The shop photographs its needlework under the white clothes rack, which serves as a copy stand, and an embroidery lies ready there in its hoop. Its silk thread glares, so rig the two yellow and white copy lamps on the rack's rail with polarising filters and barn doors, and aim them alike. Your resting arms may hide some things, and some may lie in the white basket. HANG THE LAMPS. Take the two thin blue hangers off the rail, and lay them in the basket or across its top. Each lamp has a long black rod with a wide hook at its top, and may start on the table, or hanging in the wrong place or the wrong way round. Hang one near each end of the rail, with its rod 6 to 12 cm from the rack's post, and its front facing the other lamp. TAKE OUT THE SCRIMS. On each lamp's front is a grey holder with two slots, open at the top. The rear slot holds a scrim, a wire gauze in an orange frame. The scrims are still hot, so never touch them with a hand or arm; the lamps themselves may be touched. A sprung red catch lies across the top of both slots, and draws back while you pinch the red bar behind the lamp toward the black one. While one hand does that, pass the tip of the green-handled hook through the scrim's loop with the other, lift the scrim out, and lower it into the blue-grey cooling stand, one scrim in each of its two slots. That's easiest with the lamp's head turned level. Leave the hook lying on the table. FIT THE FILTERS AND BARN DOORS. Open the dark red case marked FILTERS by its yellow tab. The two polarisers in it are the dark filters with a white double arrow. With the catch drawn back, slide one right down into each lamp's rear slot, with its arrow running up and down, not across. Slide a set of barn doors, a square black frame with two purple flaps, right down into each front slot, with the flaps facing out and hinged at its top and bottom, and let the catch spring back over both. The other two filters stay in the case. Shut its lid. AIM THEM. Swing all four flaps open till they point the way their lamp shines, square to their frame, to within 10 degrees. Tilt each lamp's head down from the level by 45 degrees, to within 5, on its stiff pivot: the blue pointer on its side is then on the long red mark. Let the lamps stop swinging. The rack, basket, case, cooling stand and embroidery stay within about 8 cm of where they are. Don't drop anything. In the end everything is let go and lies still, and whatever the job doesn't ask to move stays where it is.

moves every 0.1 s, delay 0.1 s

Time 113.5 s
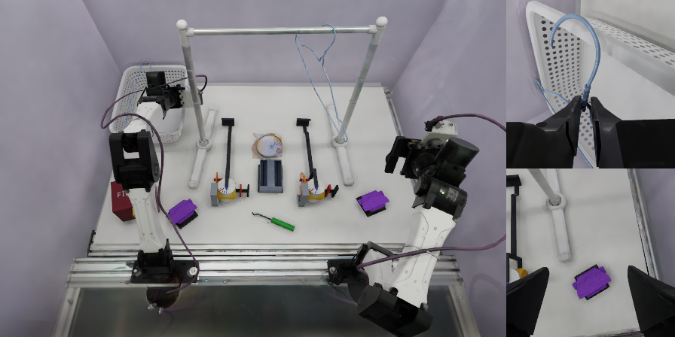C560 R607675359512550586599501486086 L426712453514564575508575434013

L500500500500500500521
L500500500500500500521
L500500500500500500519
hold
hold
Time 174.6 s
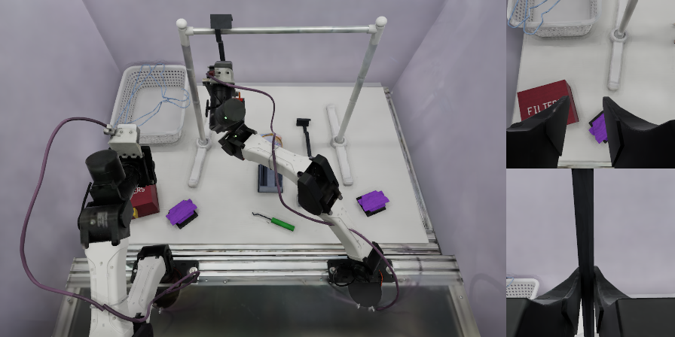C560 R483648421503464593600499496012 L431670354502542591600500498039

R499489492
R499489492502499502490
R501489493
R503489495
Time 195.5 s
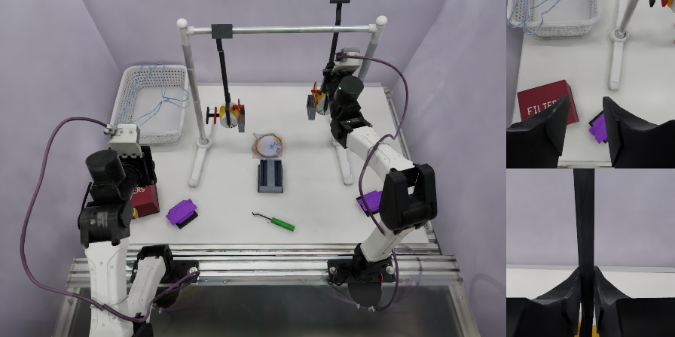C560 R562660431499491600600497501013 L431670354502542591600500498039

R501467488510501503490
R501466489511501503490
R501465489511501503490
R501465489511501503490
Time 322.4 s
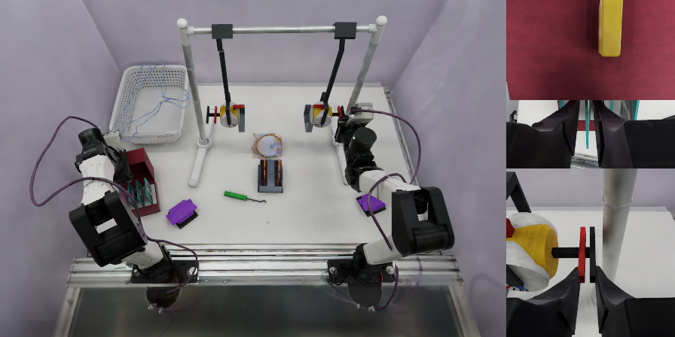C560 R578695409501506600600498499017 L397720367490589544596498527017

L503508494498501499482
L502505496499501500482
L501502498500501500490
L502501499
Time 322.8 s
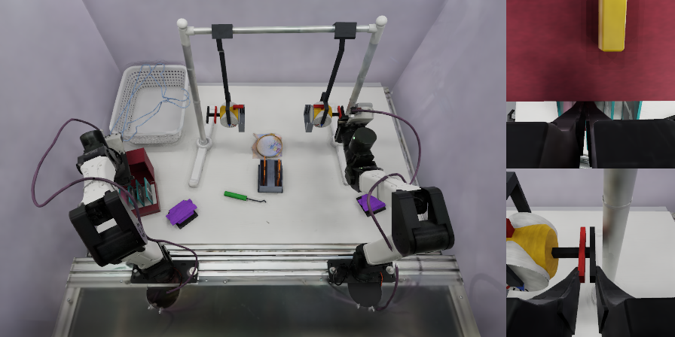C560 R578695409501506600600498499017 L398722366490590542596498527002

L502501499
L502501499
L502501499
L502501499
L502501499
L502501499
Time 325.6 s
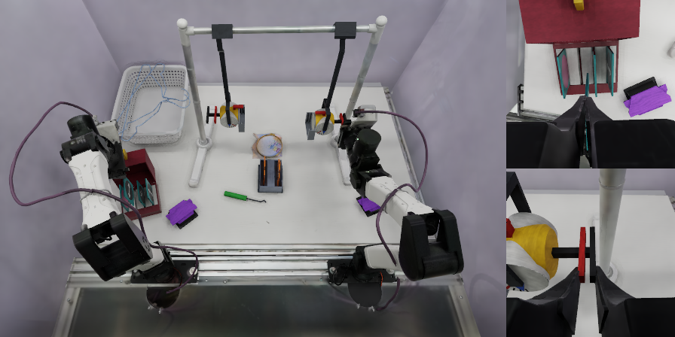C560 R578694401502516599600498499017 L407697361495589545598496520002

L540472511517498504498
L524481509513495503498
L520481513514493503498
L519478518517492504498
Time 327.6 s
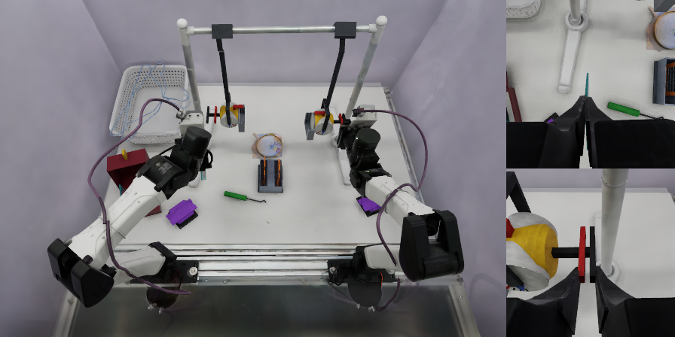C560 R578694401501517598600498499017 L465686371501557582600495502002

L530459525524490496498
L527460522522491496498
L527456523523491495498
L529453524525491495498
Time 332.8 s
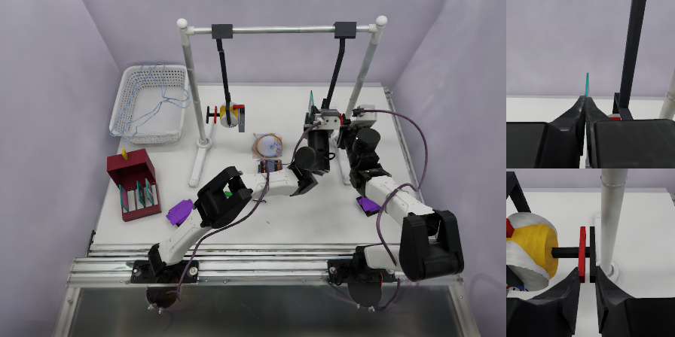C560 R578694401502517598600498499017 L547667399503467594600498496002

L501502500
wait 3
L501506506
L501510511498500502498
L501513514
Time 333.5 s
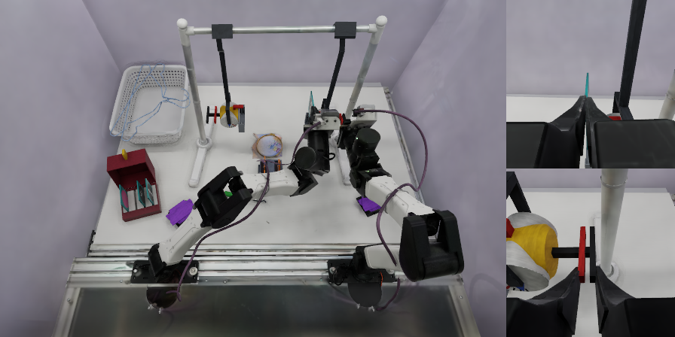C560 R578694401502517598600498499017 L548668400503467594600498496002

L501509512
L504504505
L508500499501502501498
L511498495
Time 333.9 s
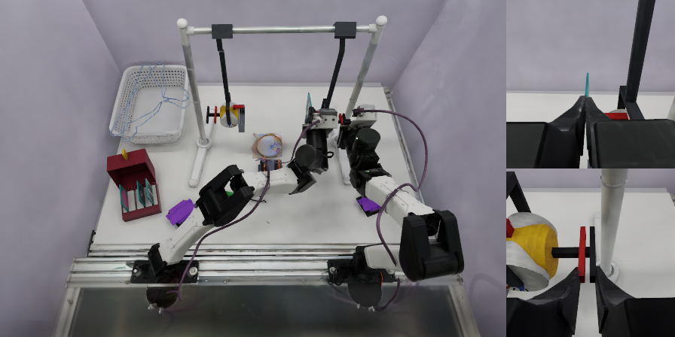C560 R578694401502517598600498499017 L547672403503469595600499497002

L512499494501503500498
L513499492501503500498
L512498492502503501498
L512497492502502500498
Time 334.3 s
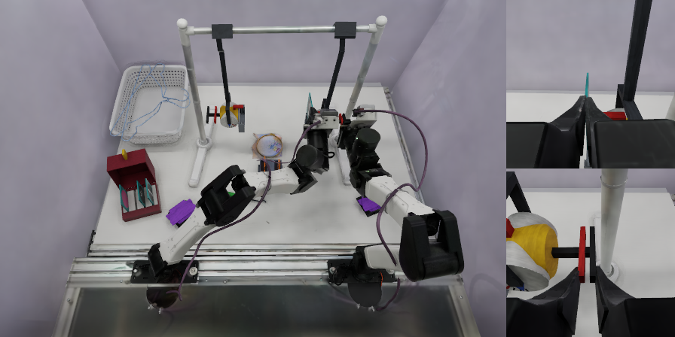C560 R578694401502517598600498499017 L548673403503469595600499497002

L510497492
L508497493
L505497494
L505497495
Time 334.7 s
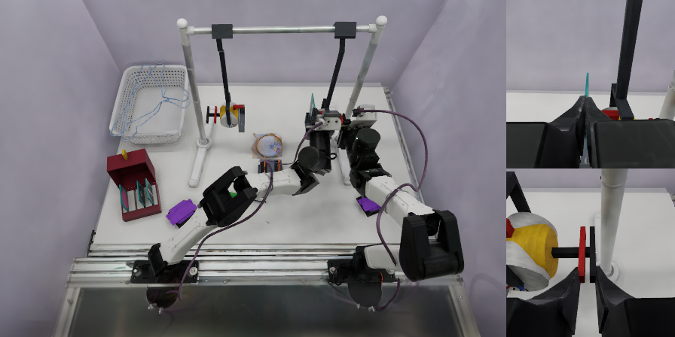C560 R578694401502517598600498499017 L550673402503468595600498496002

L505497495
L504497496
L503497497
L501497499
L501497499
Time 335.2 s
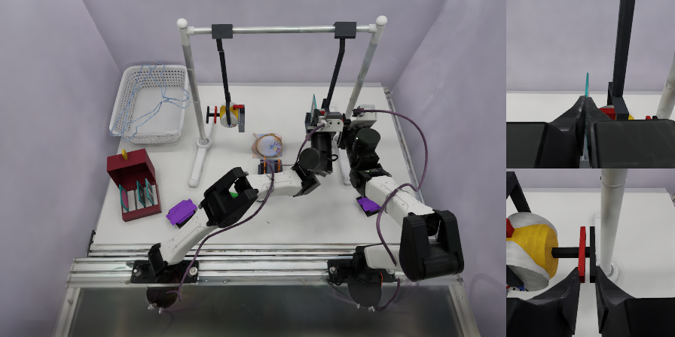C560 R578694401502517598600498499017 L551673401504468595600499496002

L500498500
L500498500
hold
hold
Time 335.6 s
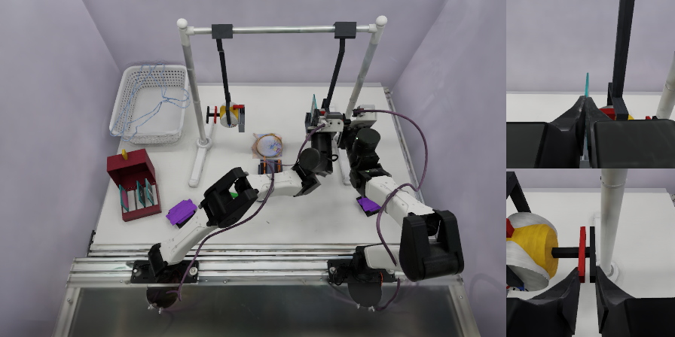C560 R578694401502517599600498499017 L551672401504468595600499496002

hold
L502498496499501500498
L503497492
L503497492
L503497492
L502497494
L501497495
L501497495
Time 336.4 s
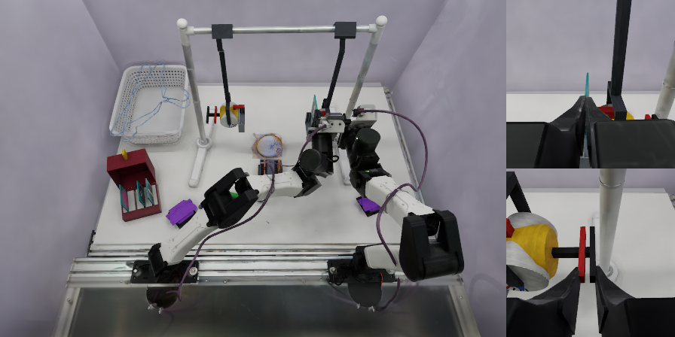C560 R578694401502517599600498498017 L551673400504468595600500496002

L501497496
L501508496498500501498
L501516497
L501520498
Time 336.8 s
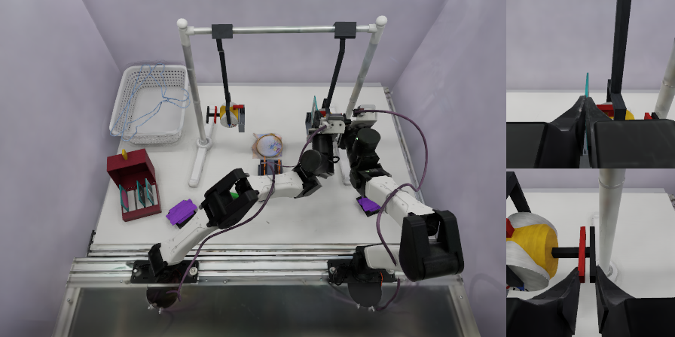C560 R578694401503517599600498498017 L552674399504469595600500496002

L500522499
L499524499
L500526499
L501529500498501503498
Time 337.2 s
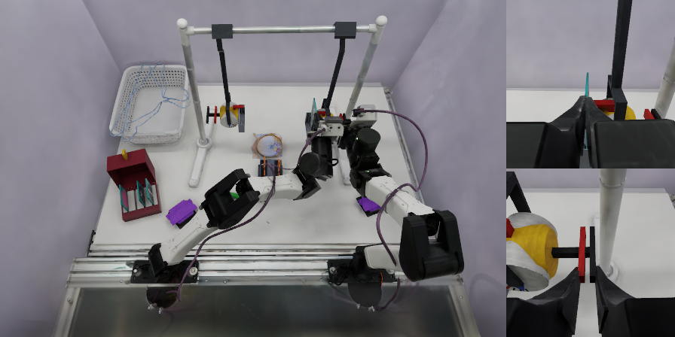C560 R578694401502517599600498499017 L551675399503468595600498496002

L502531500497500504498
L503534500497500505498
L503534500497500504498
L503533500497500504498
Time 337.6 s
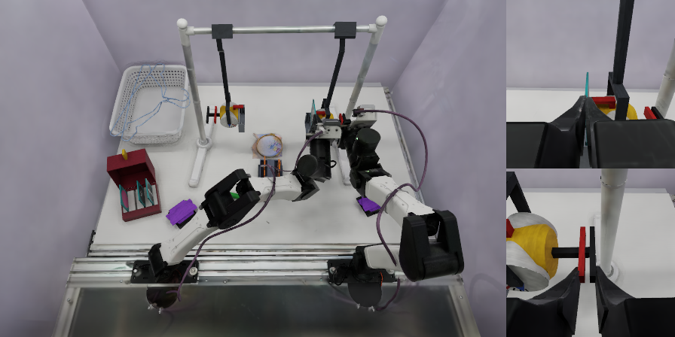C560 R578694401501517599600498499017 L550676398504467594600497495002

L503532500497500503498
L504530500498500503498
L504530500497499504498
L504530500497499504498
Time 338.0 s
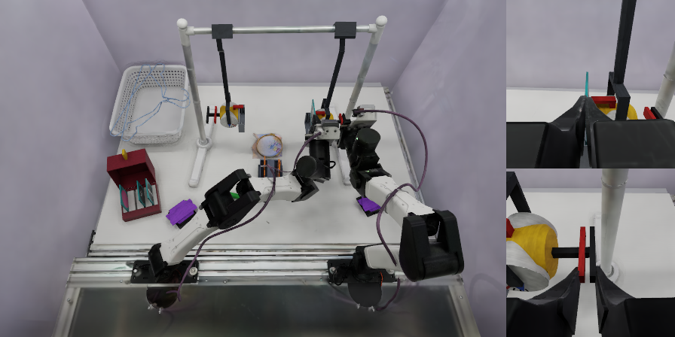C560 R578694401501517599600498499017 L550676398504466594600496495002

L504530500497499504498
L504530500497499505498
L504530501497499505498
L505529501496500505498
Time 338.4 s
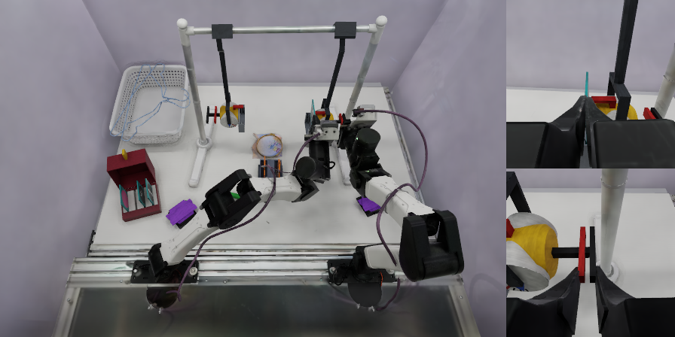C560 R578694401502517599600498499017 L550676398503465594600494495002

L505527501496500506498
L502518502497500505498
L500503502
L498500502
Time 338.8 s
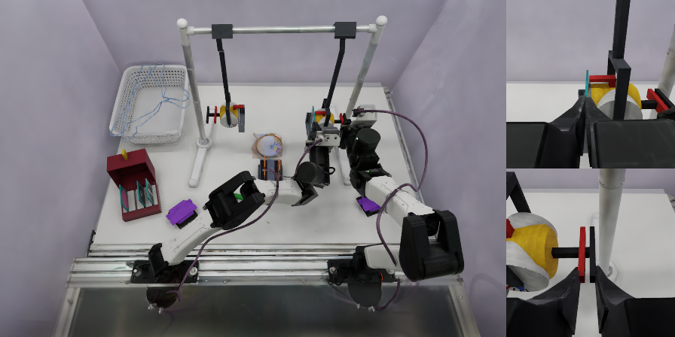C560 R578694401502517599600497498017 L551683397505468595600499494002

L499500502
L499500502
L499500502
L499500502
L499499502
L498499502
L498499502
L499499502
L499499502
L499499502499499500515
L499499501500499500515
L499499501500499500513
L498493500
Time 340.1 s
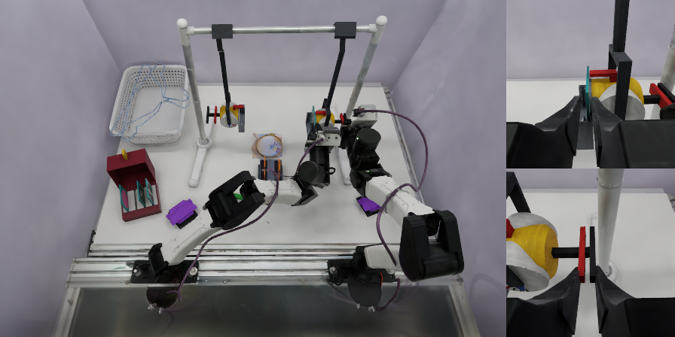C560 R579694401503517599600498498017 L552685398505470595600501495015

L499493500
L499493500
L499493500
L497486490502500497500
L496479479502500496500
L492474467502500496500
L489468455502500496500
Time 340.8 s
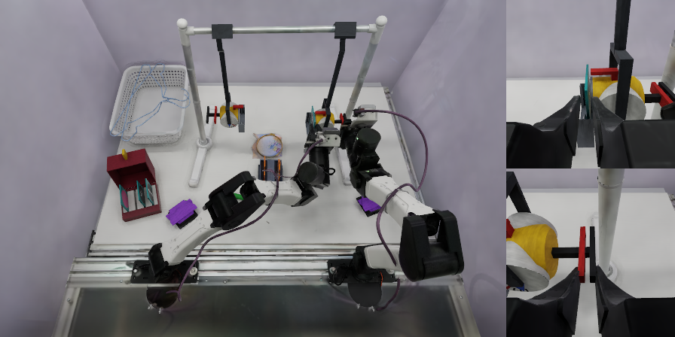C560 R578694401502517598600499498017 L552687395506472596600503495016

L486460458503500494500
R503499500 L471457464502502492540
R503499500 L458462471499504492540
R503499500 L452471478497505493540
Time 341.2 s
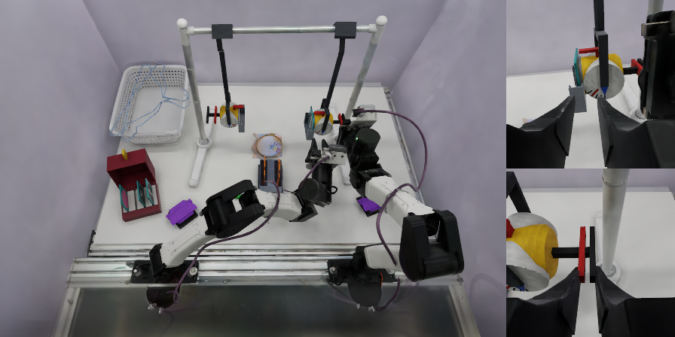C560 R577694401501517598600500499017 L549687381513475596599511490054

R503499500 L453476484496505491529
R503499500 L457484489494506492525
R503499500 L456496491493507495512
R503499500 L465497495494506495500
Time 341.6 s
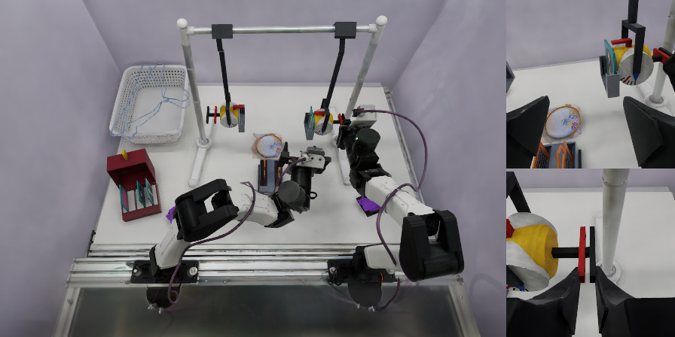C560 R577694401501517598600500499017 L535686376517483597598510485083

R503499500 L466496494494507495500
R503500500 L468497491493508495500
R502500500 L463503486492510497500
R502500500 L469498489494508496500
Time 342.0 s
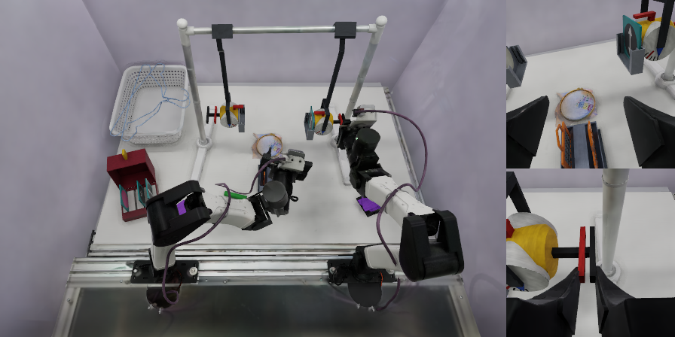C560 R577694401501517598600499499017 L523689373523492597597512478083

L469498489493508496500
L469502489492509497500
L463508486491509499500
L470503489493507497500
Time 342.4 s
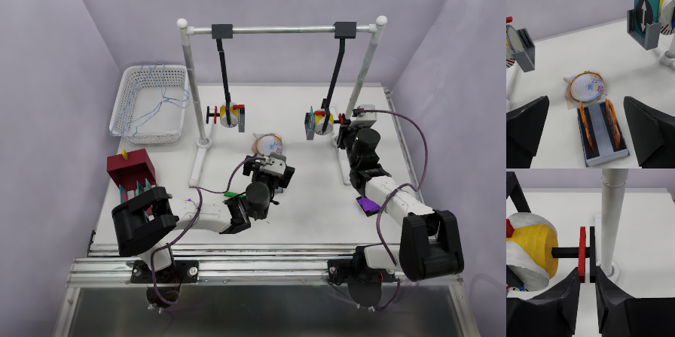C560 R578694401501517599600498499017 L512692369530502595595512470083

L472503488493507497500
L471506487492508498500
L464512485491509500500
L470506489493507499500
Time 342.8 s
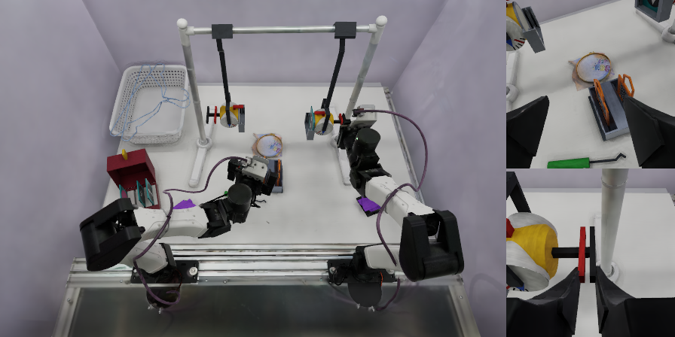C560 R578694401501517599600498499017 L502696365536511593592512463083

L472505488493508499500
L472509486492509500500
L465515483490509502500
L472510486492507500500
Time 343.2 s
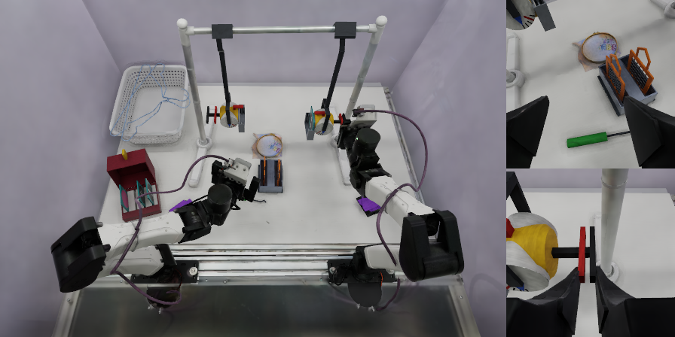C560 R578694401501517599600498499017 L491699361541520589589511456083

L474510486492508501500
L473515485491509503500
L465519483490510505500
L473513485493509504500
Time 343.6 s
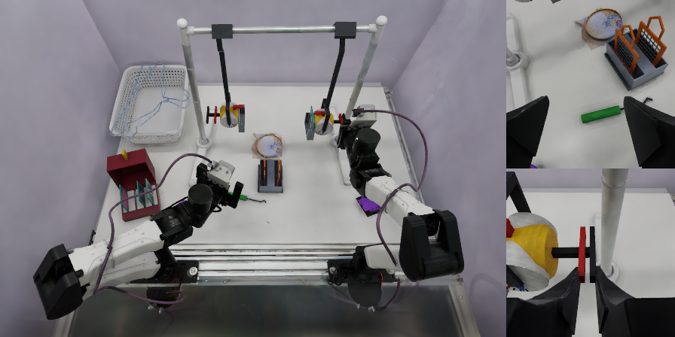C560 R578694401501517599600498499017 L481702358545529584587509451083

L474511484493511504500
L474513482492513506500
L467513481492514506500
L466512479492515506500
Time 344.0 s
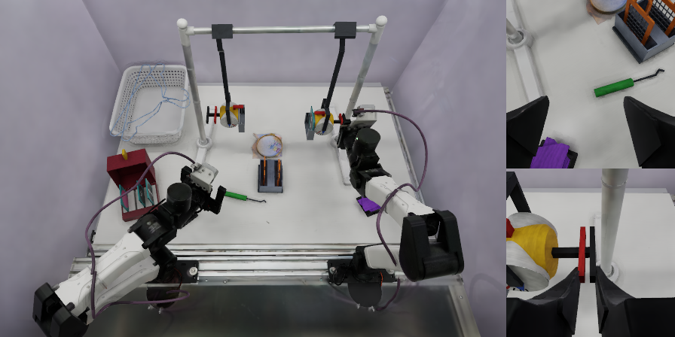C560 R578694401501517599600498499017 L469706354547538579584507446083

L470511476492518505500
L473511475492520505500
L486503480495519503500
L489497482498521502500
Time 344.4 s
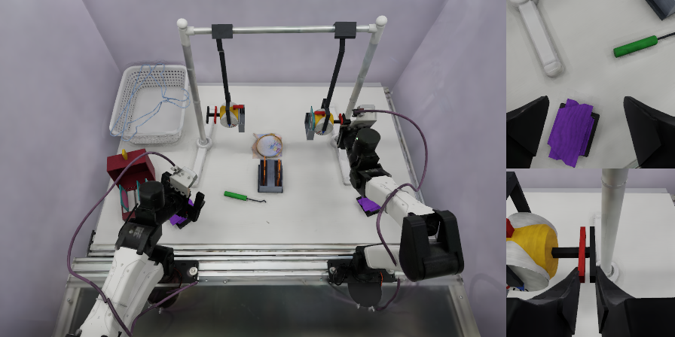C560 R578694401501517599600498499017 L453714349547552572583502444083

L488496484499522502500
L477500485497520503500
L481498489500517502500
L486500489502520503500
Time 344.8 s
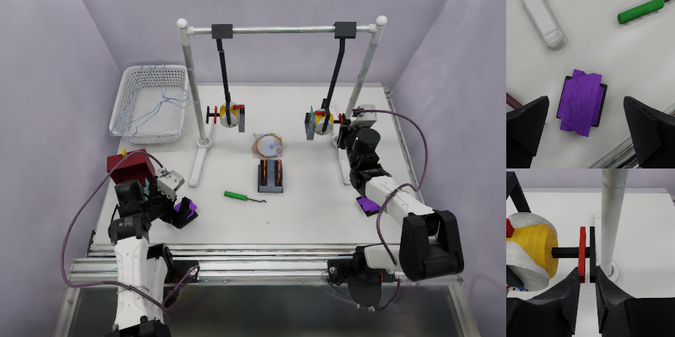C560 R578694401501517599600498499017 L444717344551561561578495438083

L486500491505520504500
L482500494505518505500
L480499497505515504500
L490496500507513504500
